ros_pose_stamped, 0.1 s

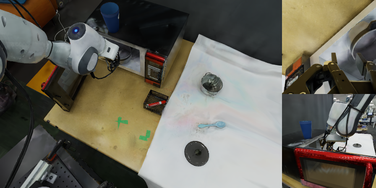R 664 235 189, 42 1 -91, 46 86 22, 39. Camera 297 -242 955, 35 29 -89, 64 -77 0
pose: {position: {x: 0.6644, y: 0.2346, z: 0.1887}, orientation: {x: 0.258, y: 0.941, z: 0.062, w: 0.208}}
gripper: {position: 0.0393}

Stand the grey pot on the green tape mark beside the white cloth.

pose: {position: {x: 0.6958, y: 0.2473, z: 0.1618}, orientation: {x: 0.244, y: 0.942, z: 0.074, w: 0.219}}
gripper: {position: 0.0402}
